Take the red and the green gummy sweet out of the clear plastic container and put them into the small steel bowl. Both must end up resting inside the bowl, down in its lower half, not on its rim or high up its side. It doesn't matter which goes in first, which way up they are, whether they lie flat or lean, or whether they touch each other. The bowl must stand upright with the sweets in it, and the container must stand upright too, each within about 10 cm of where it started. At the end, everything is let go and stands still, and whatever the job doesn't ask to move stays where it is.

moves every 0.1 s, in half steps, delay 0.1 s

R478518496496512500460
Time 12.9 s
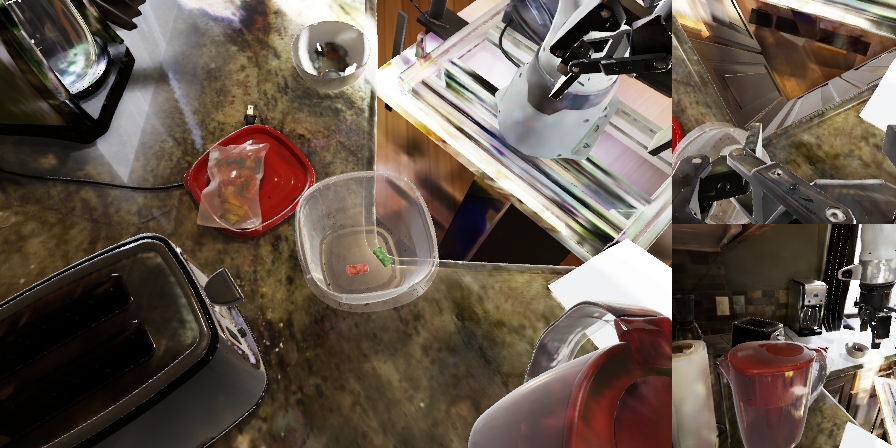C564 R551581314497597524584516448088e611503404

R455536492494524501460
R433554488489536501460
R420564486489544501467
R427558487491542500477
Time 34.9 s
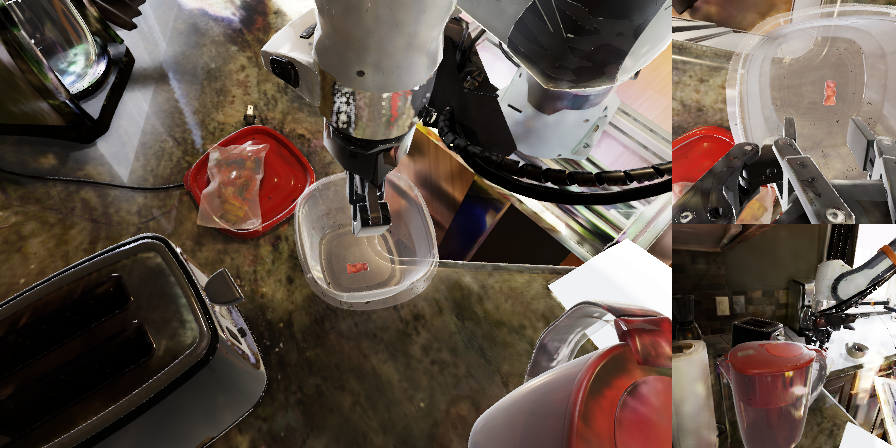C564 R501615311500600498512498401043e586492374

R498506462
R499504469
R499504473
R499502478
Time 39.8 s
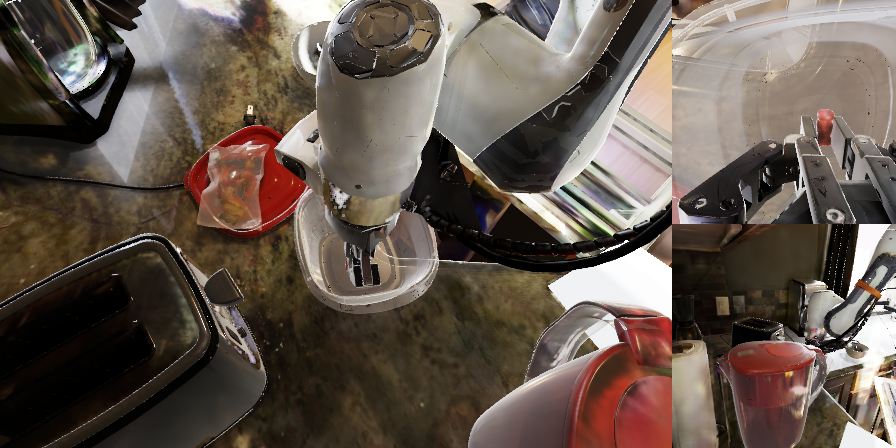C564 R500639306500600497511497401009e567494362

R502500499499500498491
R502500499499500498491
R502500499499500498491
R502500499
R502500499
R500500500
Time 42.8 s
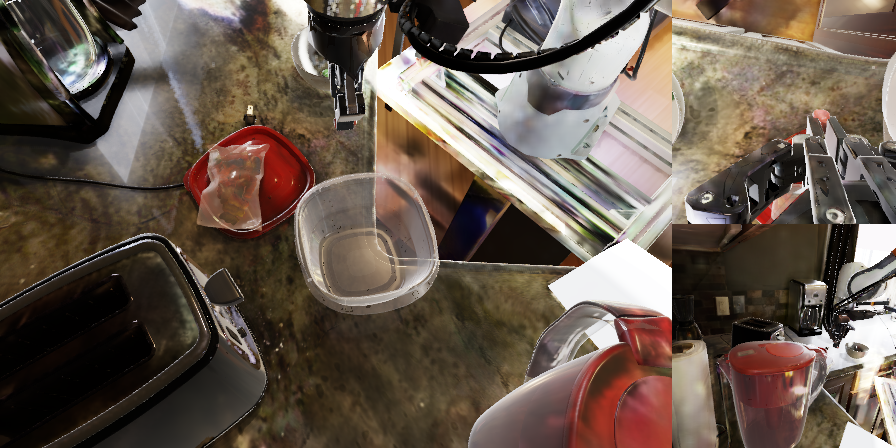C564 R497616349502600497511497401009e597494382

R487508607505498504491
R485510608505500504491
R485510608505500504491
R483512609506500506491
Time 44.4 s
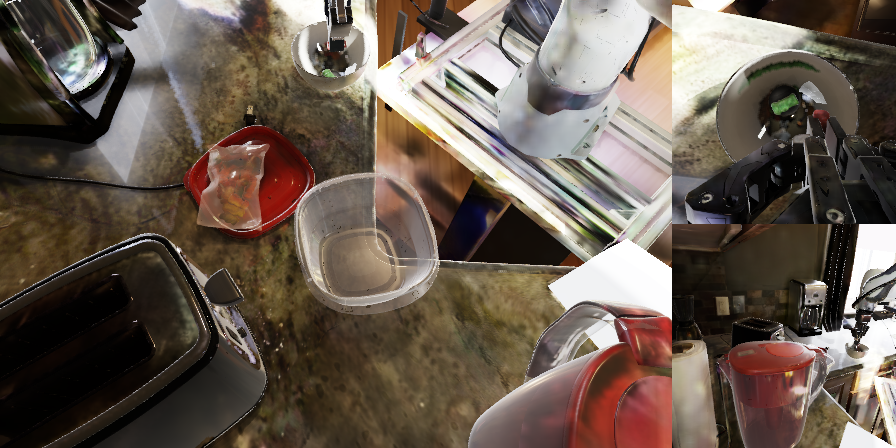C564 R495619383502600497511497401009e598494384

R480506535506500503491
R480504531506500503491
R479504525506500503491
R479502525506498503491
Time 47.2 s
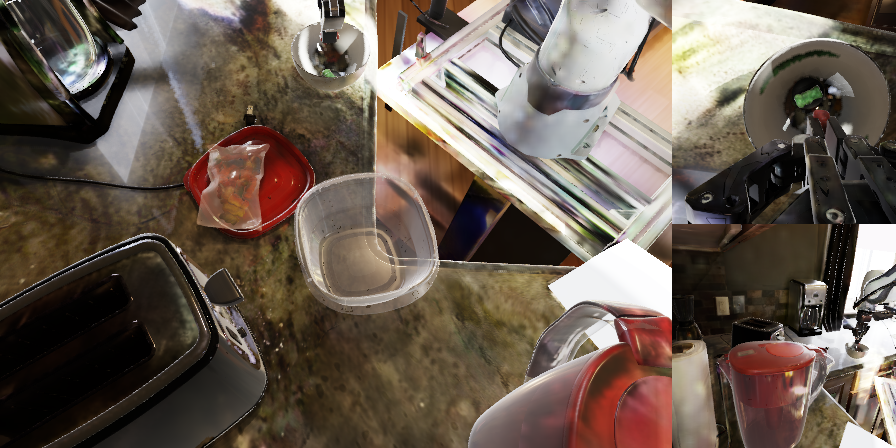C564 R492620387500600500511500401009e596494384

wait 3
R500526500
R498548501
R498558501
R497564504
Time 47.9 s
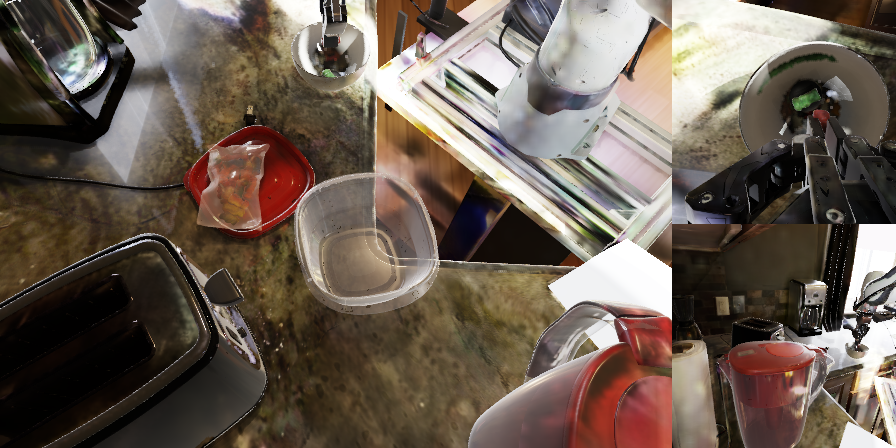C564 R493624387499600500512500401009e593493383

R494560506
R492554506
R492546506
R491540505
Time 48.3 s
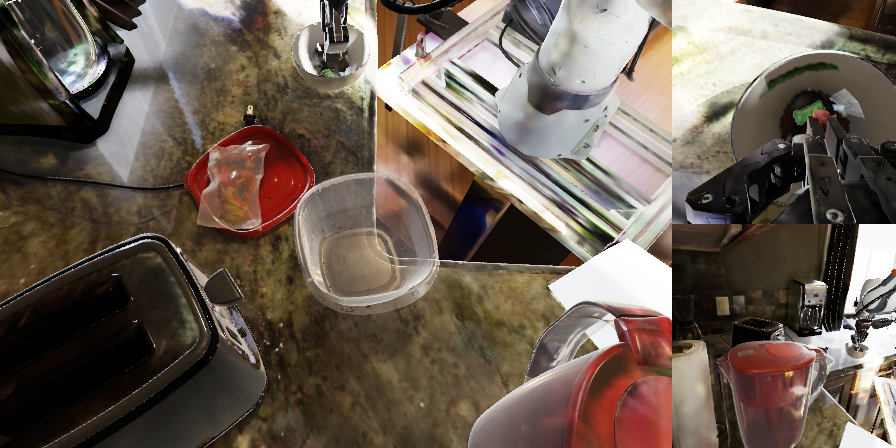C564 R493631387499600501512501401009e587493382

R491536505
R492532502
R492532502
R494532501
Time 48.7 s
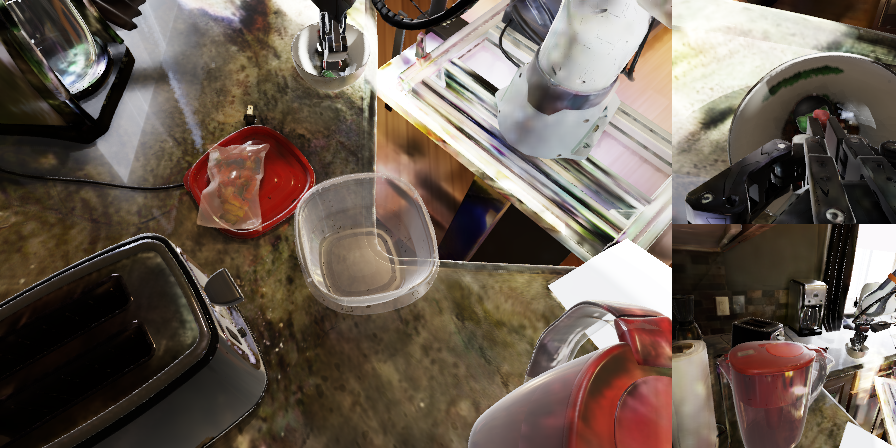C564 R493634387499600501512501401009e583492382

R494526501
R494520501
R494516501
R494512501
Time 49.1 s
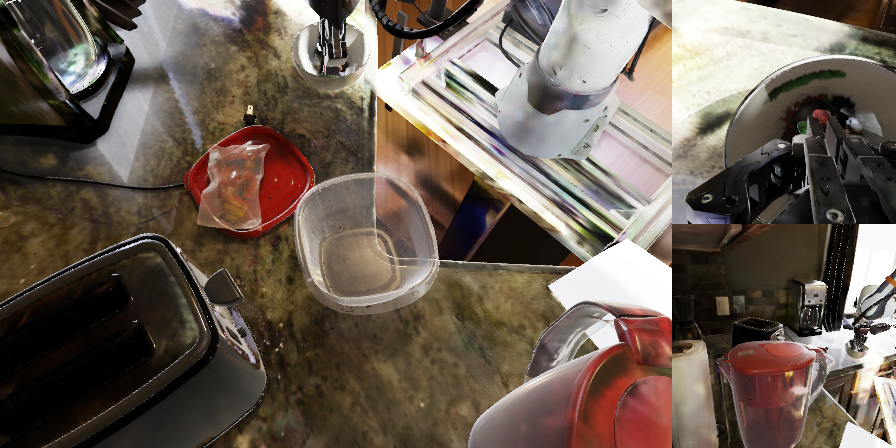C564 R493636387499600501511501401009e581492382

R494510501
R495506503
R493502504
R493498504
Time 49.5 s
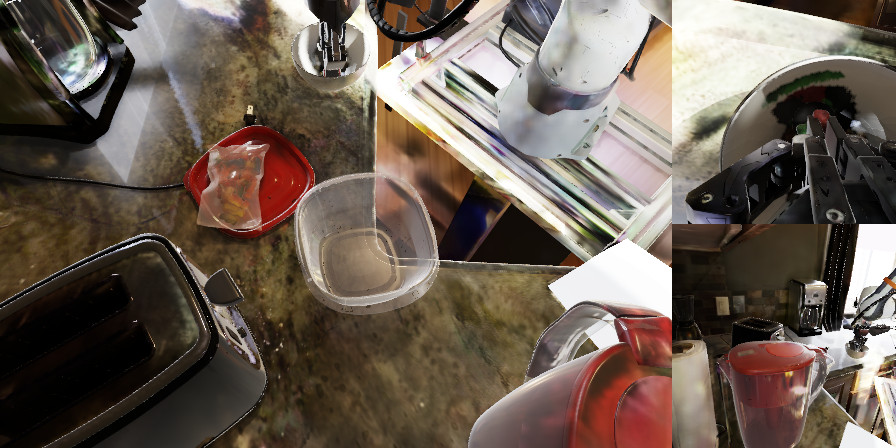C564 R493637387500600500511500401009e579492382

R495498503
hold
hold
hold
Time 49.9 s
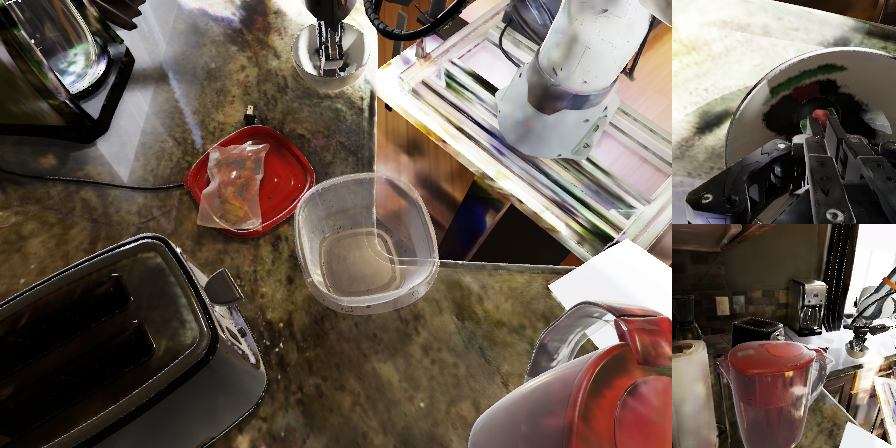C564 R492637388500600500511500401009e578492381

hold
R502498499500500500516
R502498499500500500516
R502498499500500500515
R502498499500500500505
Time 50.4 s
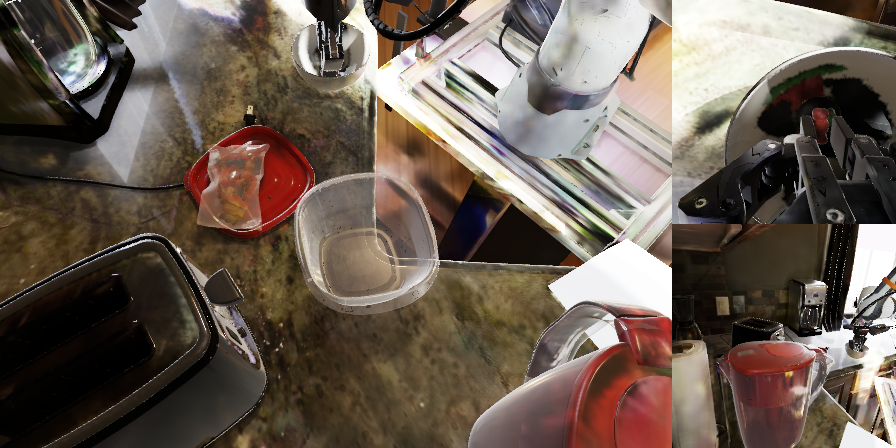C564 R492637388500600500511500401025e579492382

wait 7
R502478499
R502458499
R504416498
R503378501
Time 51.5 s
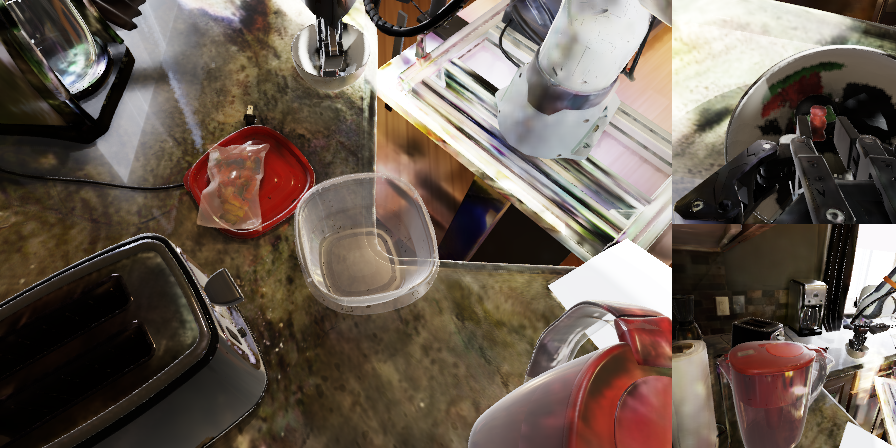C564 R492632387500600499512499401024e585493383

R505350504
R505338509
R508378511505504502500
R511424512505506502500
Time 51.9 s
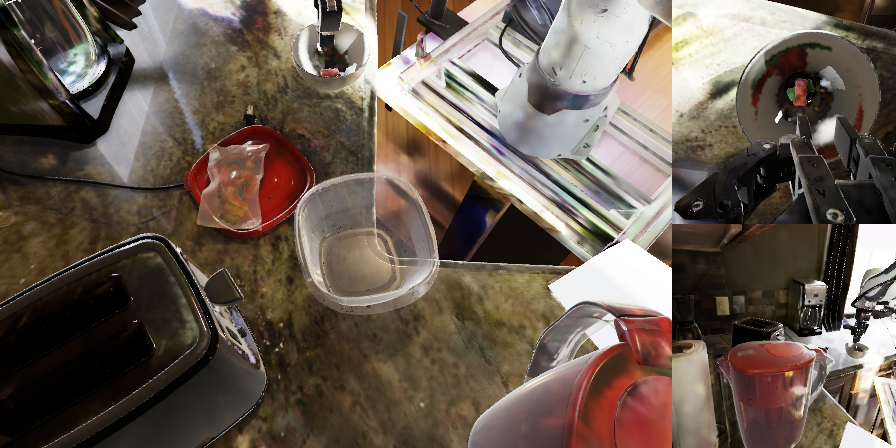C564 R491613386499600497514497401024e598494385

R511468512506506499500
R509494513507506496500
R508502514509506495500
R506504515509506495500
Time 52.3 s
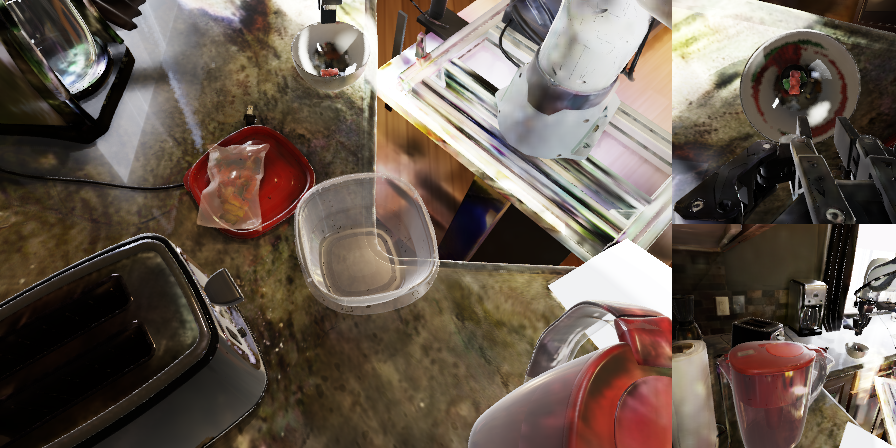C564 R492609386498600496514496401024e604496386

R505504513509506495500
R502504512507504496500
R500502509
R499502507
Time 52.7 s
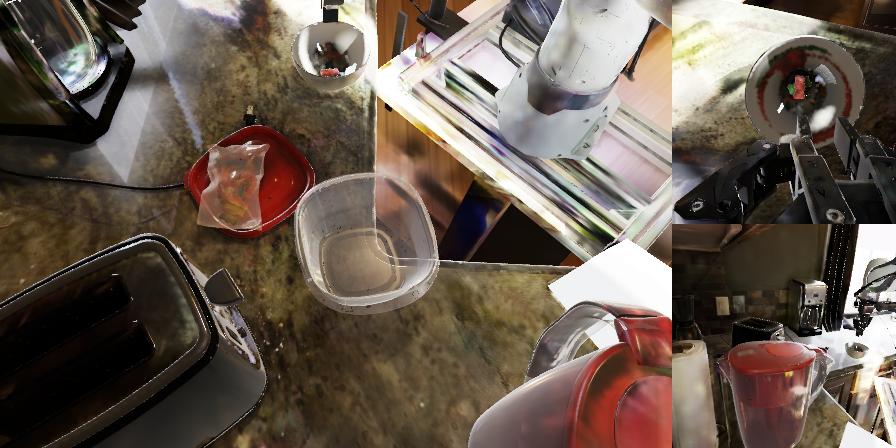C564 R493609387500600499511499401024e604496385

R497500504
R496498502
R496498502
hold
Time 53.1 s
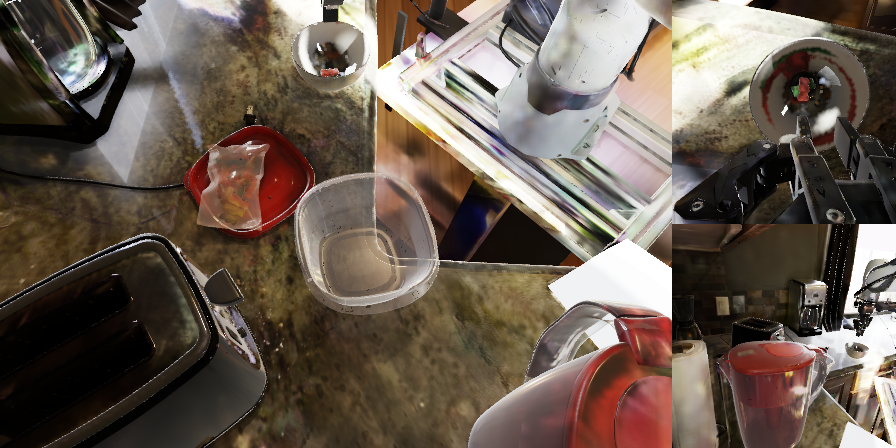C564 R492609387500600500511500401024e603495385

hold
hold
hold
hold
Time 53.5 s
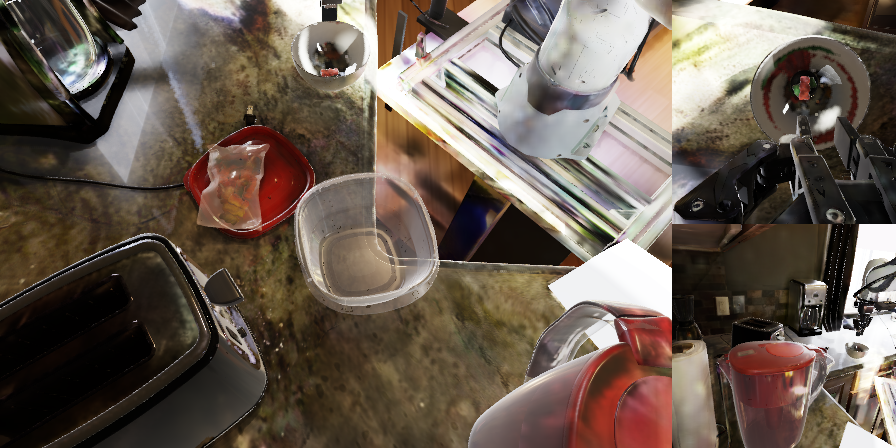C564 R492609388500600500511500401024e603495384

hold
hold
hold
hold
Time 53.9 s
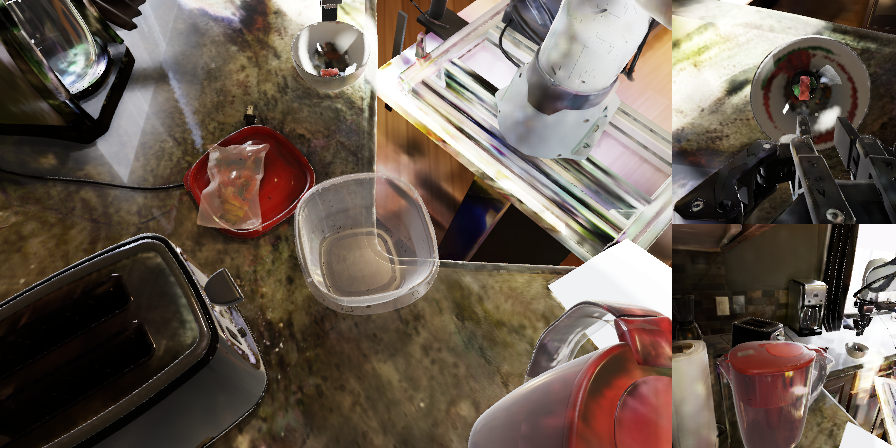C564 R492609388500600500511500401024e603495384

hold
hold
hold
hold
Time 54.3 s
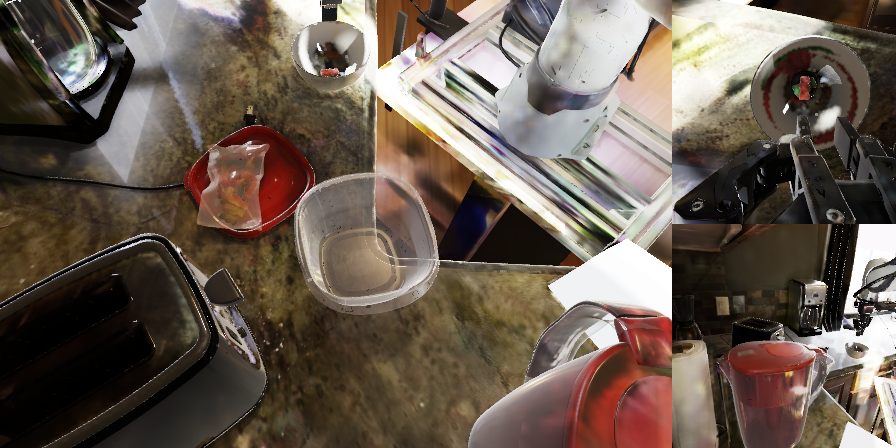C564 R492609388500600500511500401024e603495384

hold
hold
hold
hold
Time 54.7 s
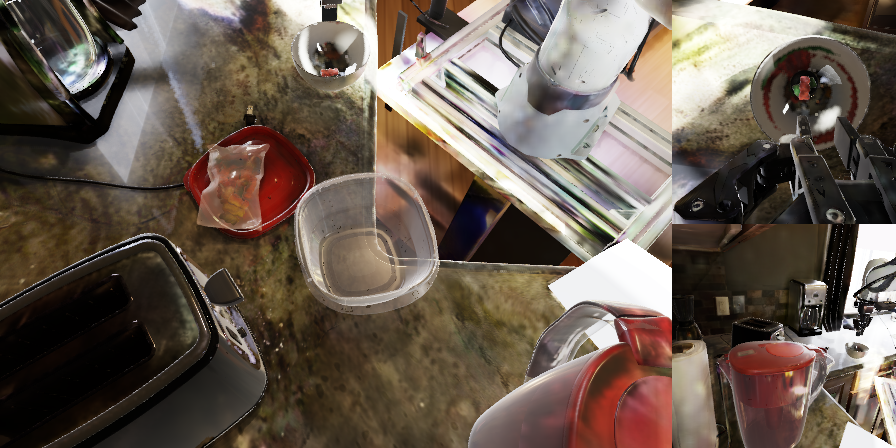C564 R492609388500600500511500401024e603495384

done
